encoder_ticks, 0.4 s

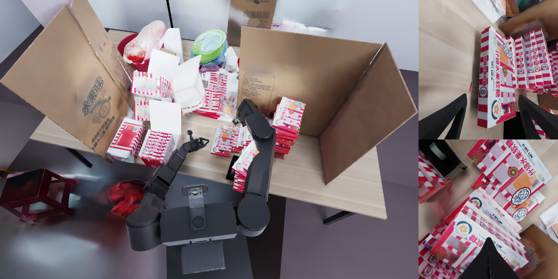R joints -86 22 107 -32 42 68 -61, 595 -314 228, -7 12 -99, 89 46 0, 0. L joints 41 -3 -46 44 85 -6 -34, 580 -62 94, 42 -79 -44, -20 -56 81, 62. Camera -158 -43 1390, 50 -3 -86, -11 -99 -2
1075,2301,3265,1679,2522,2818,1353,0,2513,2013,1529,2553,3014,1978,1665,62

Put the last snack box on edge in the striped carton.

1075,2301,3265,1679,2522,2818,1353,0,2513,2023,1531,2546,3017,1978,1663,63
